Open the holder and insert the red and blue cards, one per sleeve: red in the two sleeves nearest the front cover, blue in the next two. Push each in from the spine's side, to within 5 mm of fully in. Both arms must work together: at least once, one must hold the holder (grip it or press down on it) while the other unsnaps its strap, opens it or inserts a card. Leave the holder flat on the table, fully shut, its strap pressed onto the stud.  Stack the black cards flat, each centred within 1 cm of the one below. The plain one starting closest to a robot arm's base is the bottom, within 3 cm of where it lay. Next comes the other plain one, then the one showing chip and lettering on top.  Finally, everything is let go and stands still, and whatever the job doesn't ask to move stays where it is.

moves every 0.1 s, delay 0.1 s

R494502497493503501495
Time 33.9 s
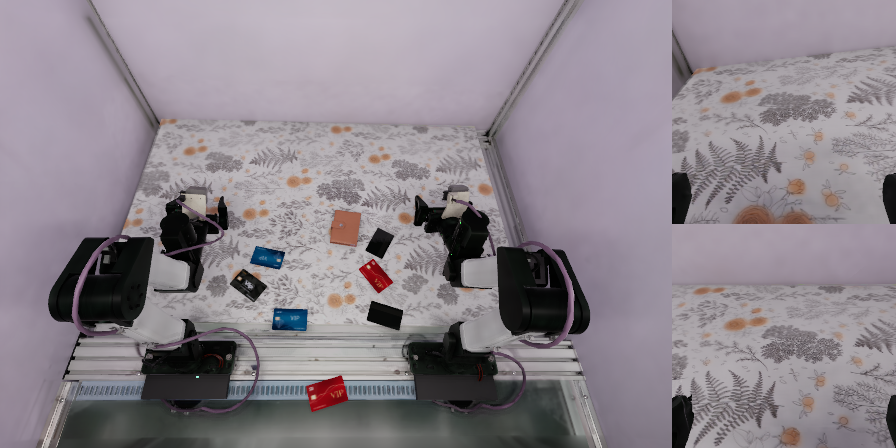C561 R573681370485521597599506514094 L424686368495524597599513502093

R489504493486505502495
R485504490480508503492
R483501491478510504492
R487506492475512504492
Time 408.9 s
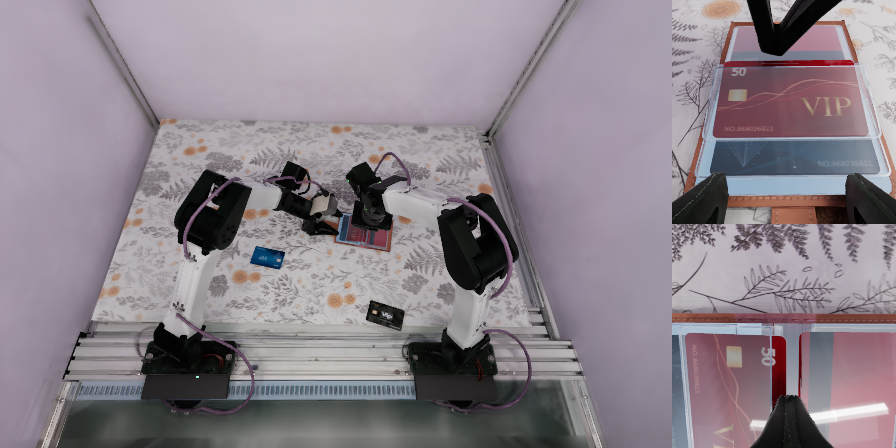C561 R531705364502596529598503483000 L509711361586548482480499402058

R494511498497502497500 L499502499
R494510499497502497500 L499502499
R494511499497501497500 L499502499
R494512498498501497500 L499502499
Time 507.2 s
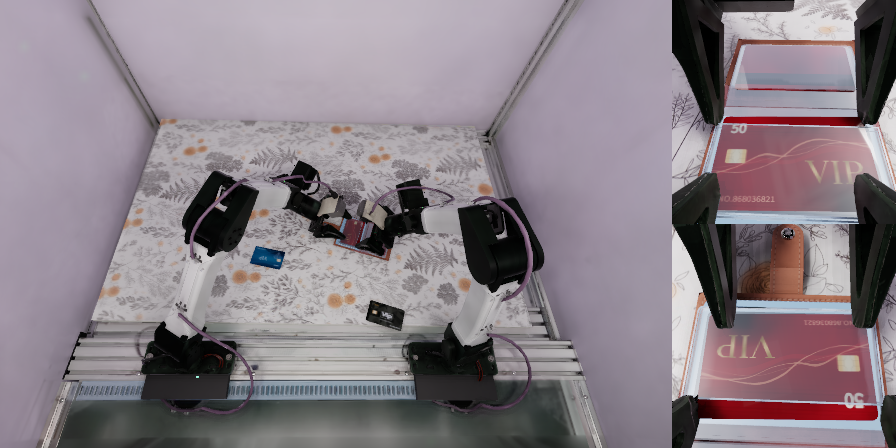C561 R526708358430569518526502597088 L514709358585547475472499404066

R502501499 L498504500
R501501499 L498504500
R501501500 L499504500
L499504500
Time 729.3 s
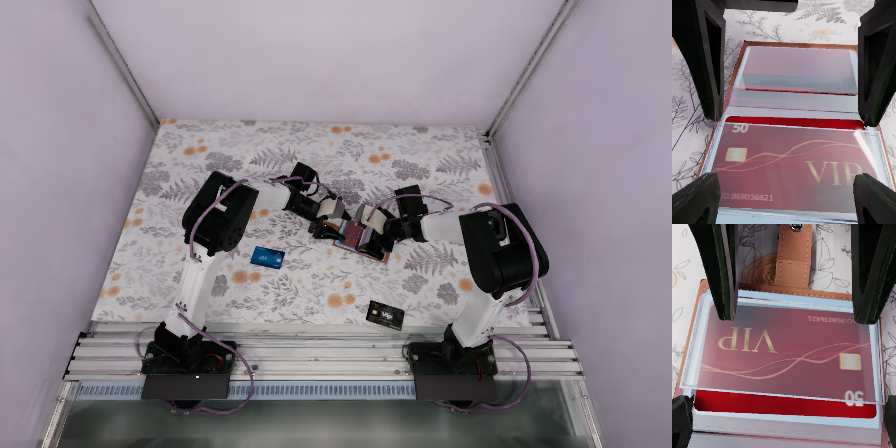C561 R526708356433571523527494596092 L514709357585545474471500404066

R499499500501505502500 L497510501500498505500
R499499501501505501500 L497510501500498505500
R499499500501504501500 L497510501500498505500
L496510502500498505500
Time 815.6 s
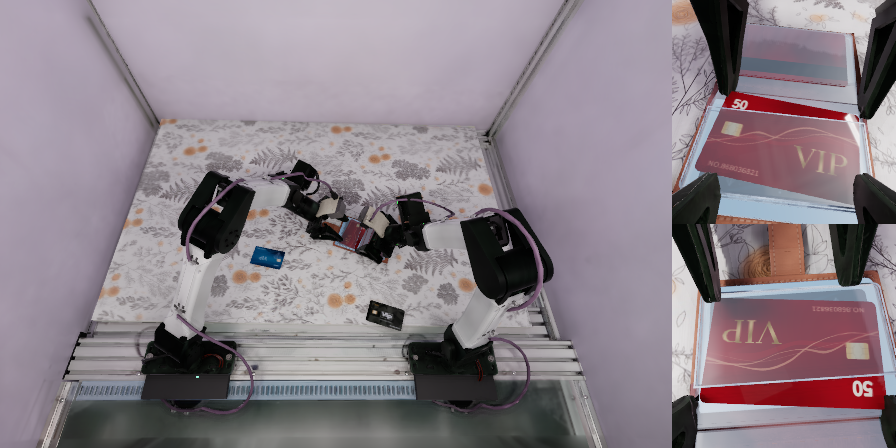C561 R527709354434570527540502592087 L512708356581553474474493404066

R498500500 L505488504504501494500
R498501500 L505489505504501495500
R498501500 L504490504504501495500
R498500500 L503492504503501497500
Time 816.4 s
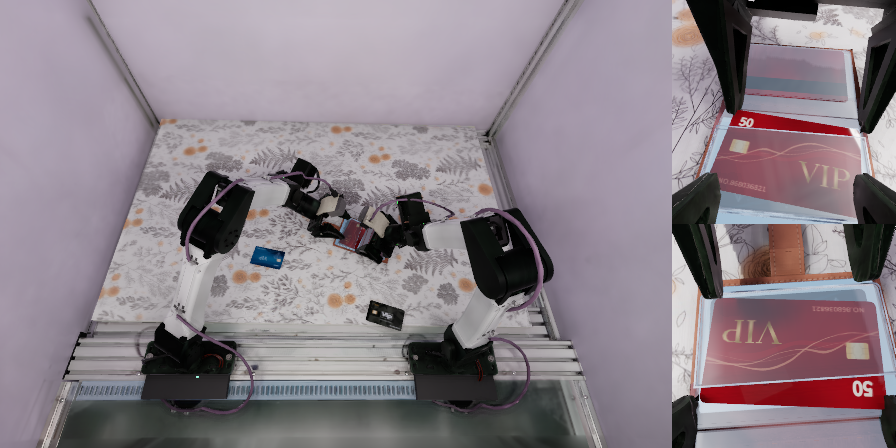C561 R527709354434570527540501592087 L513706356583549474472497404066

R498500500
R498500500
R498501500
R498501500
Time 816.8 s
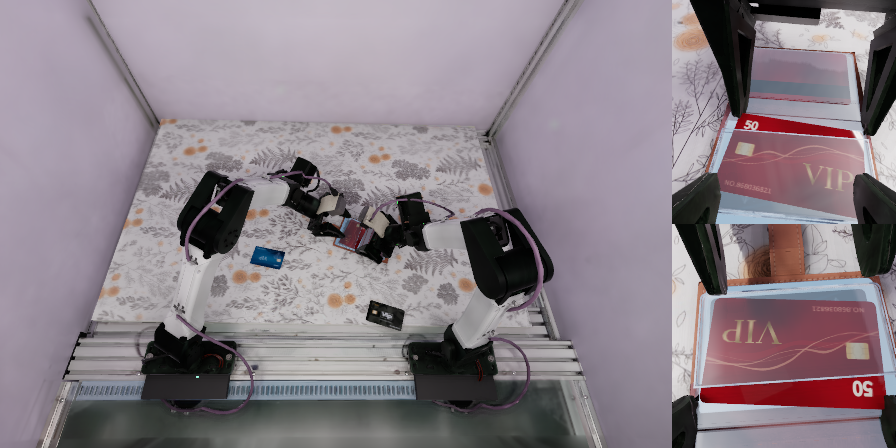C561 R527709354434570527540501592087 L513705357583549474472498404066

R498501500 L500502499
R498501500 L500502499
R498500500 L500502499
R498501500
R498501500
R499500499499502498500
R500499499499502497500
R501498499498502496500
R502496500499502495500
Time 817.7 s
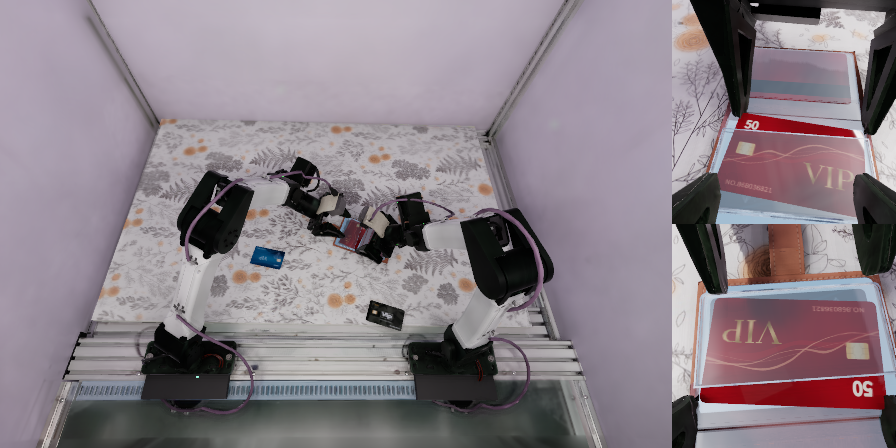C561 R527709354435571528540501592087 L513705357583549475472498404066

R502495499498501494500
R502495499498501493500
R501494499498500494500
R500493499499499494500
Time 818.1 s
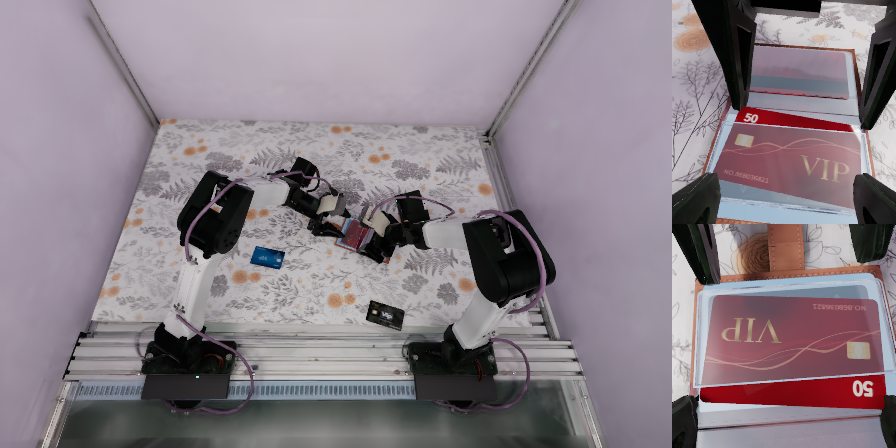C561 R528709354439574527542501591087 L513705357583549475472498404066

R499493499499499495500
R498493499499499496500
R498492499500499497500
R498492500500499497500
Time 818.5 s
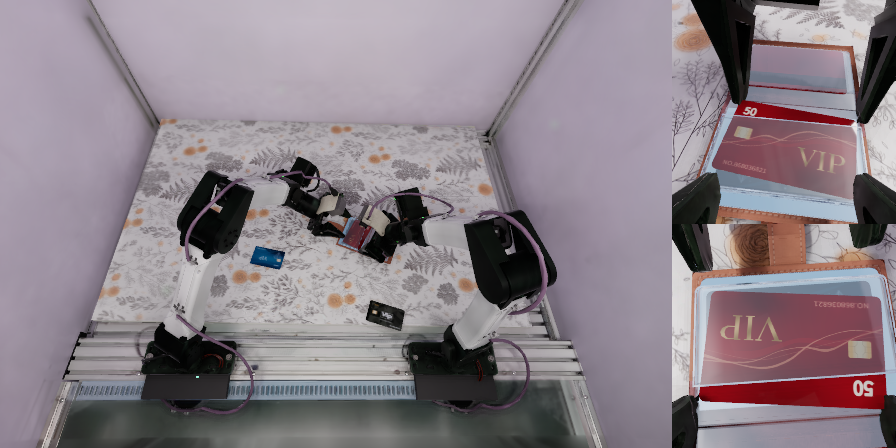C561 R529709354443578526543501590087 L513705357583549475472498404066

R497492499
R495492500
R494492500
R494492500
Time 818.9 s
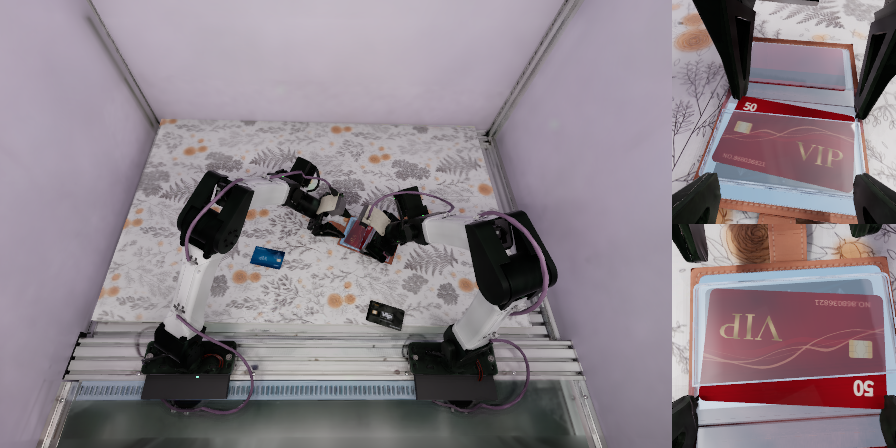C561 R530709354446580526543500590087 L513705357583549475472498404066

R494491501
R494492501
R493492501501498502500
R492492501501498503500
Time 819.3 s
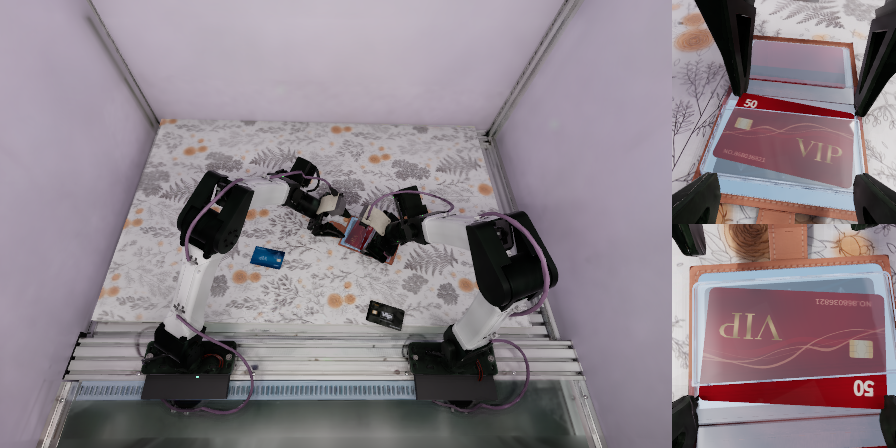C561 R531709354448582525544500590087 L513705357583549475472498404066

R492492501501498504500
R492493502502498504500
R492493502502498504500
R493494502502498504500
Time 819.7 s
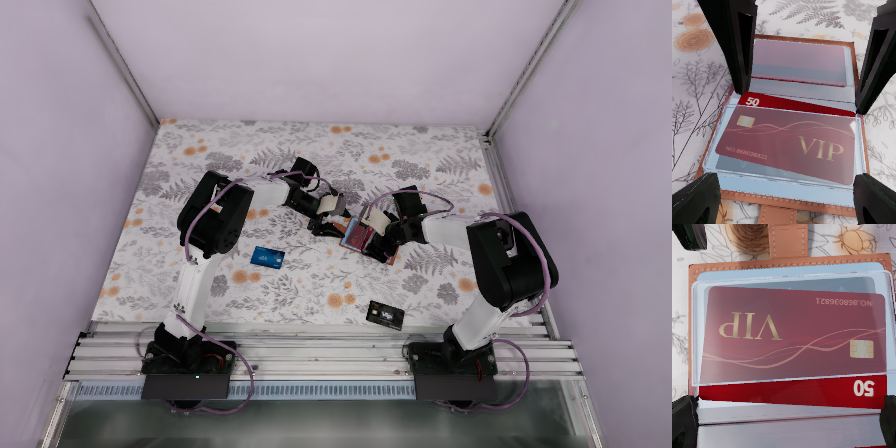C561 R531709353449582525544500590087 L513705357583549475472498404066

R493494502502498504500
R493494502501498504500
R493494502501499504500
R493494502501499504500
R495494503502499504500
R497495504502500503500
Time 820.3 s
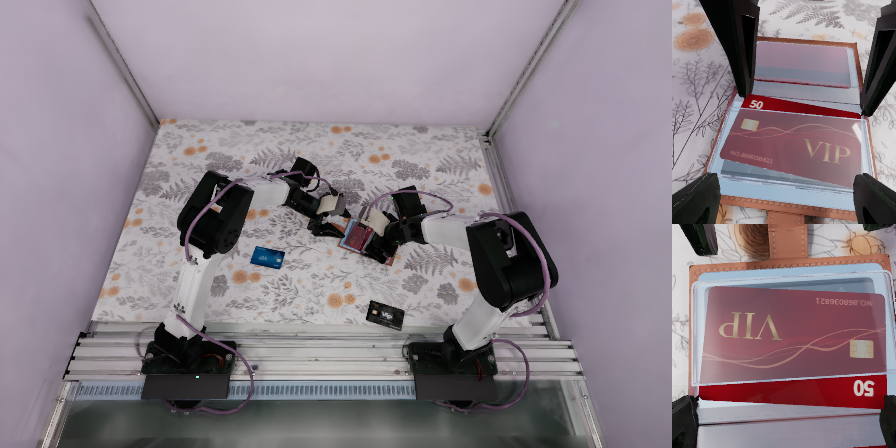C561 R530709353448582524542501591087 L513705357583549474472498404066

R498496505502500502500
R499496505
R500497505
R500497505
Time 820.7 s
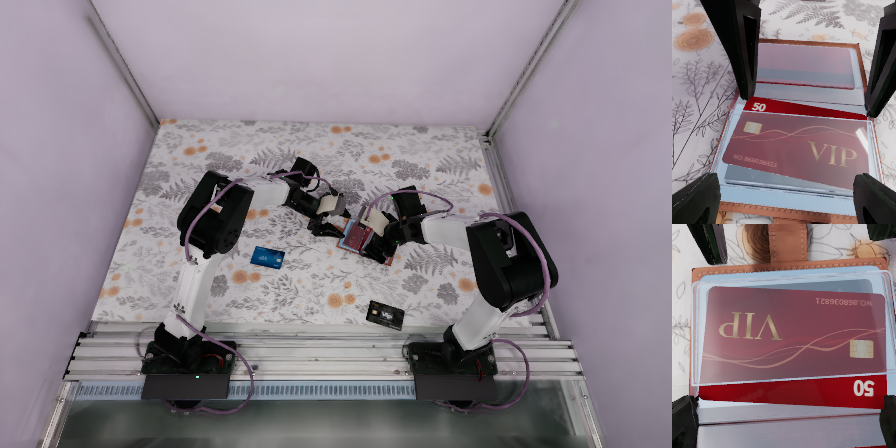C561 R529709352446581523542502591087 L513705357583549474472498404066

R500497505
R501498504
R501499503
R501499503
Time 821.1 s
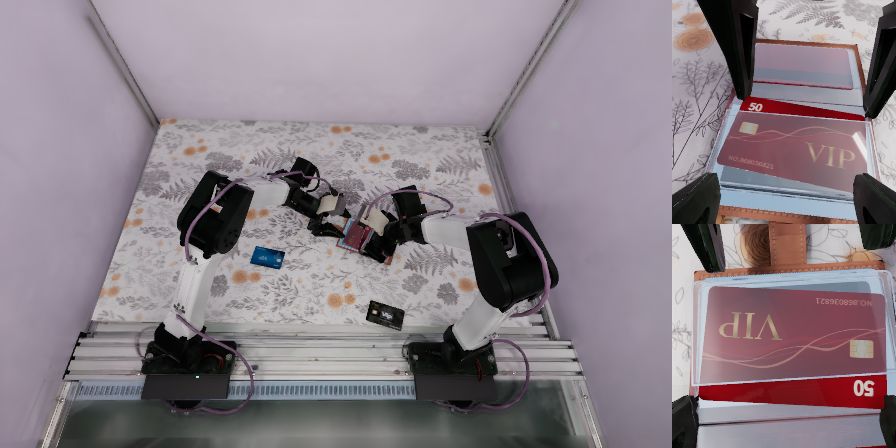C561 R529708353446580524542501591087 L513705357583549474472498404066

R501499502
R501499502
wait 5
L494501503500505501495
L489503506500510501495
L491508506500510500494
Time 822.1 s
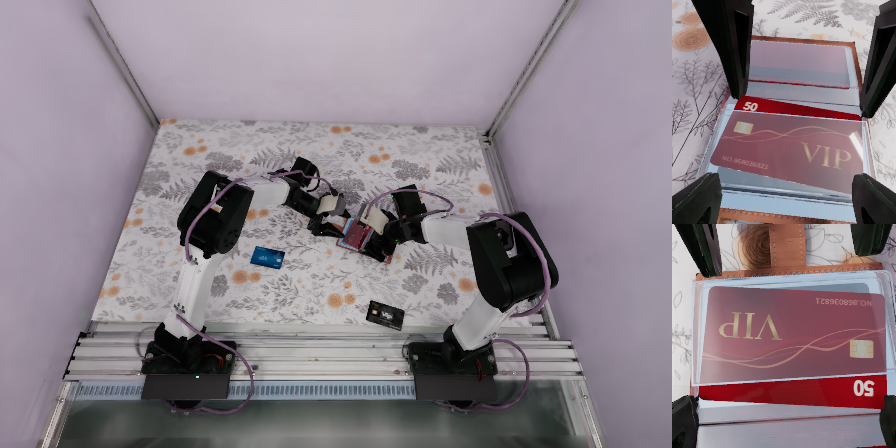C561 R529708354446580525542500591087 L513705357583550473470498405063

L490516500498507500500
L490519490495504500500
L495512490496503499500
L498506493497502498500
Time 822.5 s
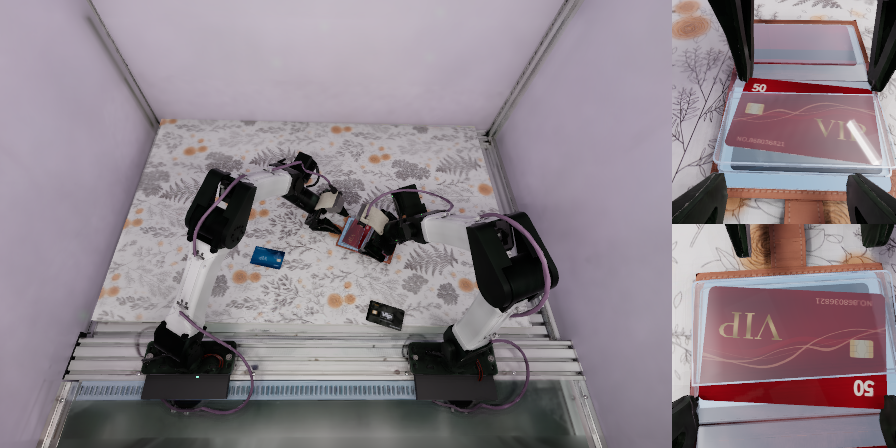C561 R529708354446580525542500591087 L511707360580552470465499406059

L499508494497502498500
L499511494496501498500
L499512494496501498500
L500514494497501498500
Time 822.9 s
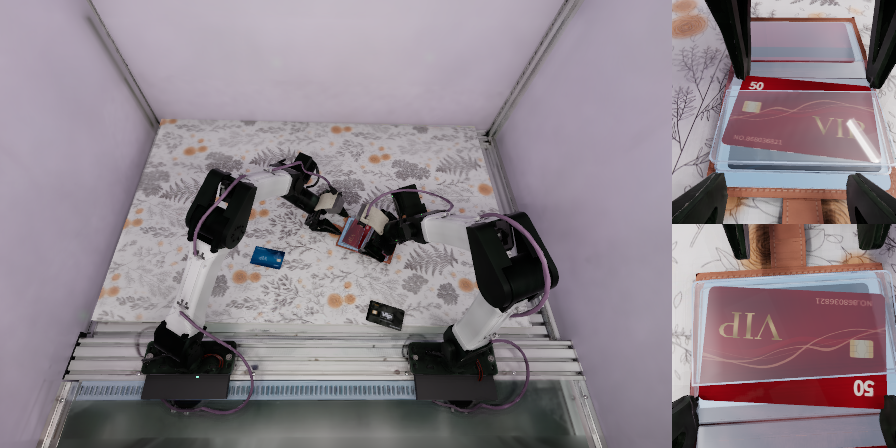C561 R529708354446580525542500591087 L511708360580552469464500407059

L501515494497501498500
L501514494497501497500
L501512494497501497500
L501510495497501498500
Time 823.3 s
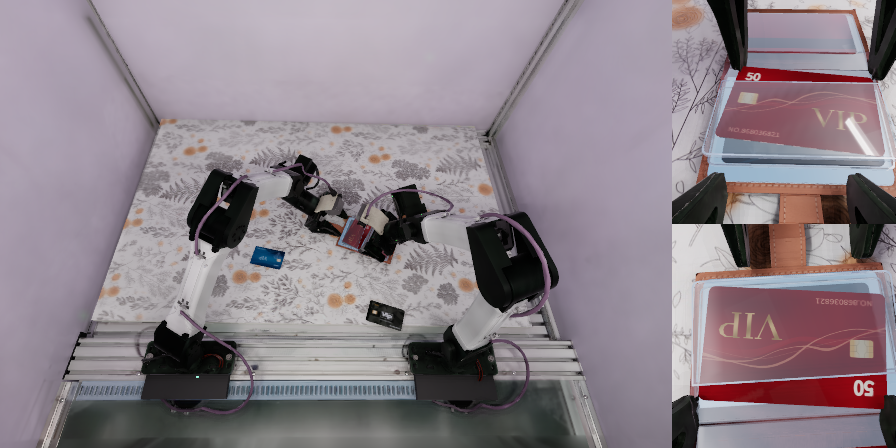C561 R529708354446580525542500591087 L511710360580552469464499407059

L501507495497501498500
L501506495497501497500
L501506496497501497500
L501505496497501497500
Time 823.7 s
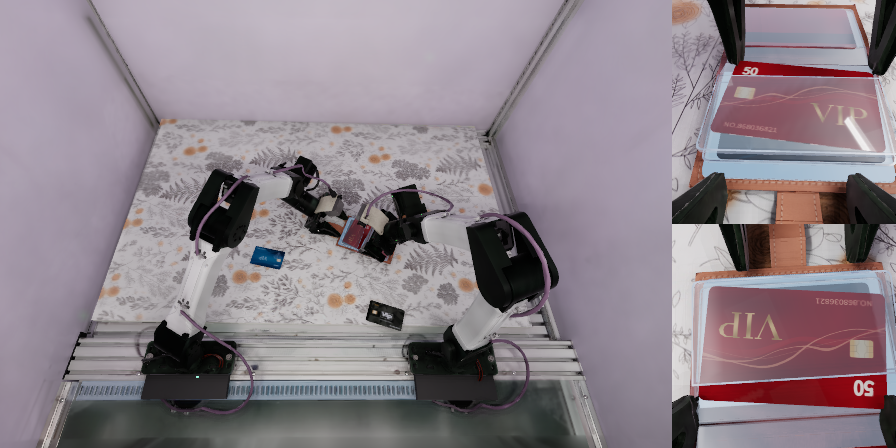C561 R529708354446580525542500591087 L511711359580551469464499407059

L500505496
L500505496
L499505497
L499505497
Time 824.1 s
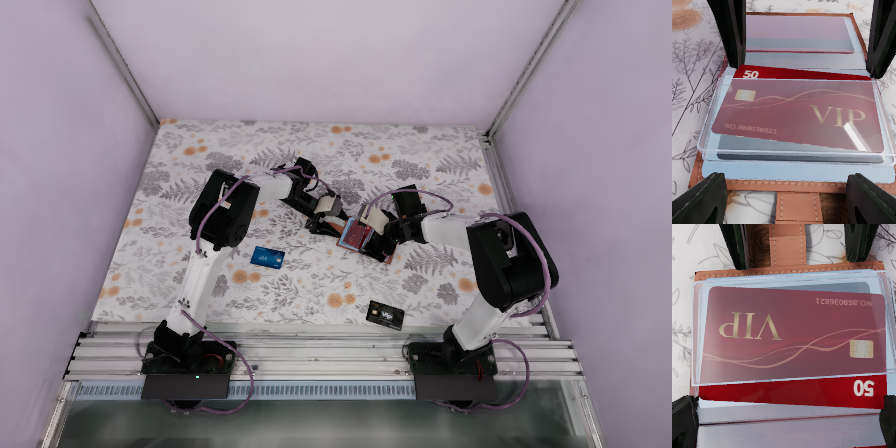C561 R529708354446581525542500591087 L511711359582548468464499407059

L499505497
L499504497
L499504497
L499504497
L499504497
L499504498
L499504498
L499504498
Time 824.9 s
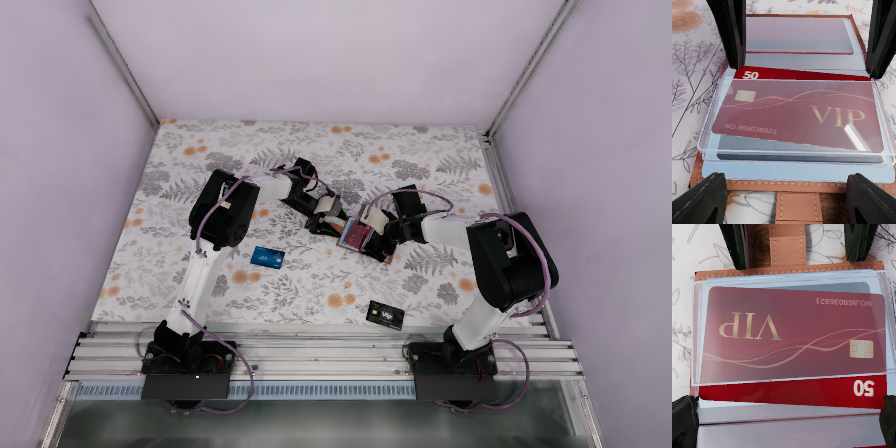C561 R529708354446581525542500591087 L511711359582547468464499407059

L499504498
L499504498
L499504498
L499504498
L499504498
L499503499
L499504499
L499503498
L500505498
L500506498
L500507498
L500506498
R500500499 L500506498
R501499499 L500506498
R502499499 L500506498
R503498498 L500506498
R504498498 L500506498
R505498497 L500506498
R506499497 L500506499
R507501496 L500506499
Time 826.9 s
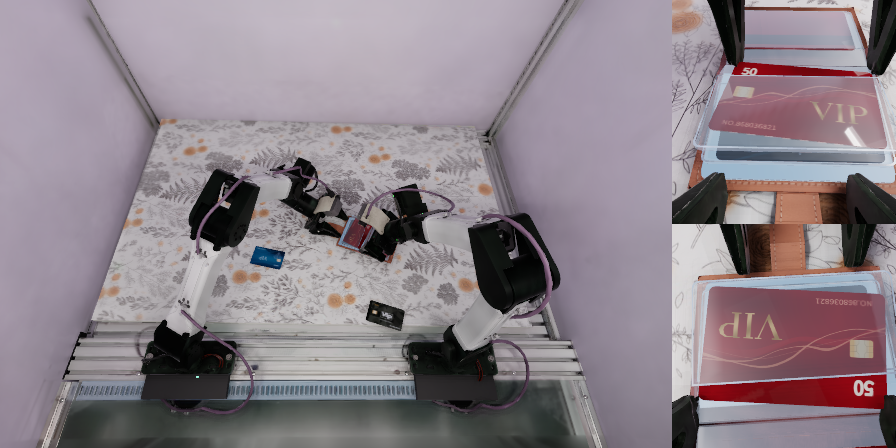C561 R529707354445580525542500591087 L511711359582547468464499407059

R507502496 L500507499
R507504496 L500507499
R507505496 L500507499
R507505496 L500507499
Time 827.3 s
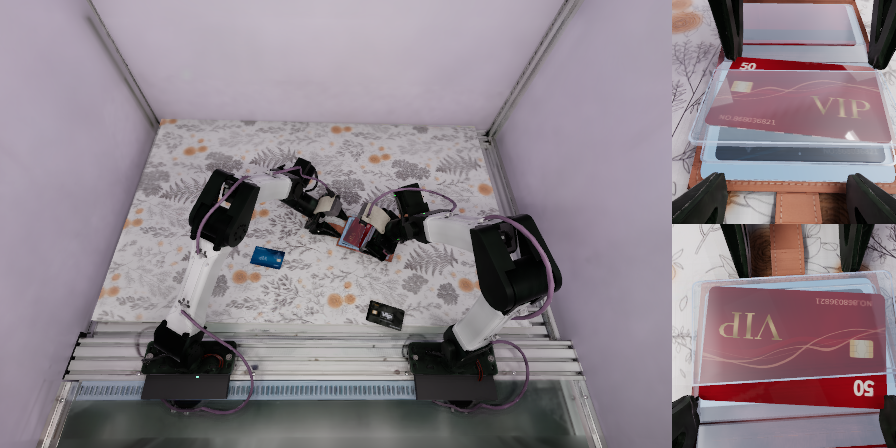C561 R529706354444579525541500591087 L511711359582547468464499407059

R507505496 L500506499
R507505496 L500506499
R506505496 L500506499
R506506496 L500506499
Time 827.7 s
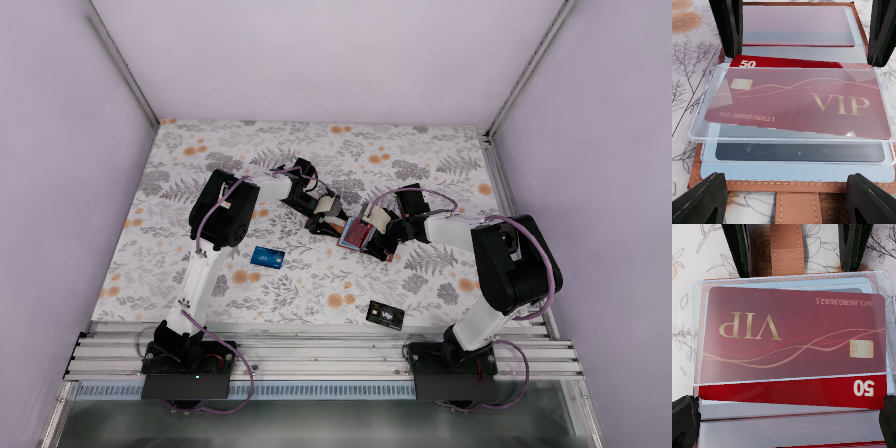C561 R530706353444579525541500591087 L511711359582547468464499407059

R503505497 L499506499
R501503498 L499506499
R500502499 L500506499
R500502499 L500506499
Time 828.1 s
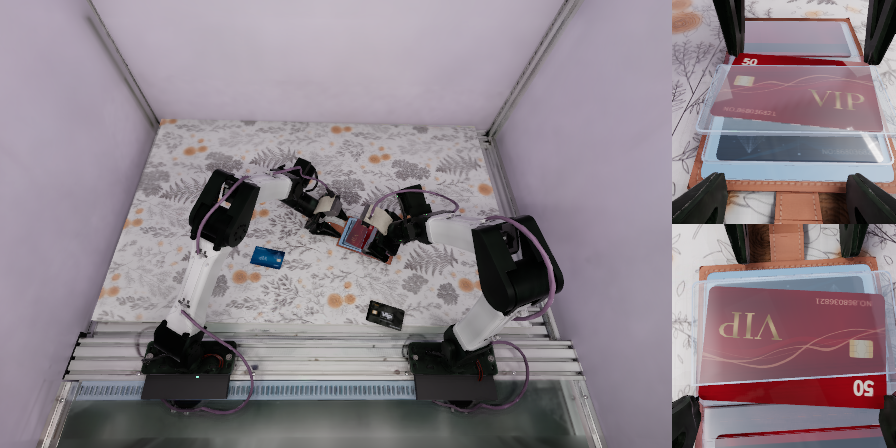C561 R531707353445580525541500591087 L511711359582547468464499407059

L499506499
L500506499
L500506499
L500505499
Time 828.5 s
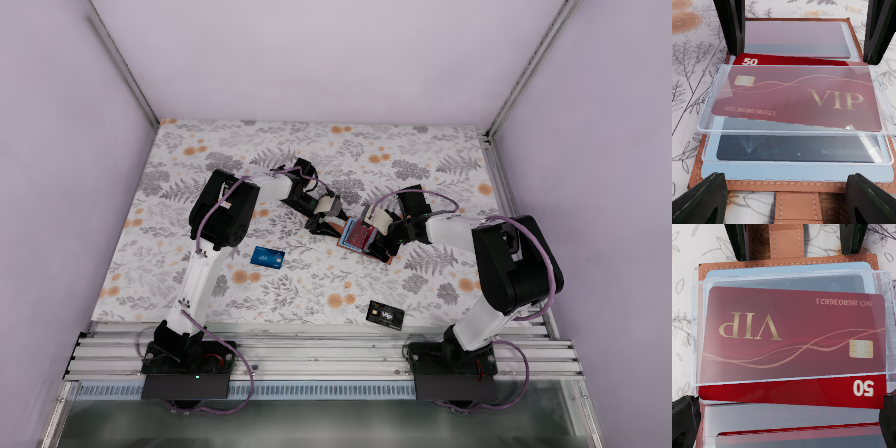C561 R531707353446580525541500591087 L511711359582547468464499407059

L500505499
L499505499
L500505499
L500497499
L500489499
L500481499
L500474499
L500474499
L499475499
L500475499
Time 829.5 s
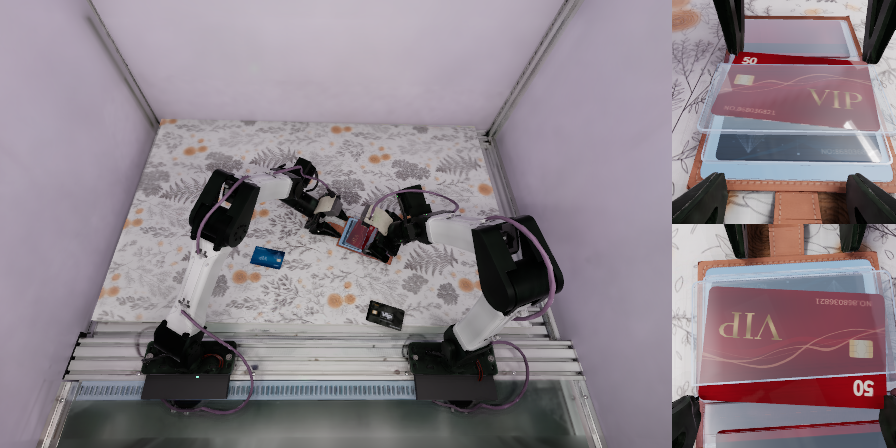C561 R531707353446580525542500591087 L511711359581548467464498407059

L501475500
L501475502
L501475502
L501475503
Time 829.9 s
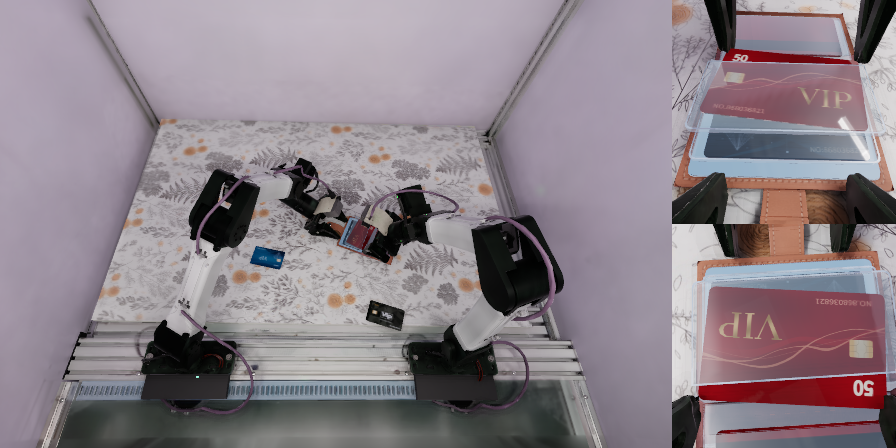C561 R532707353446581525542500591087 L511711358580550466463496407059

L502476506503499497500
L503477510505499495500
L504479512506499494500
L504485511505499495500
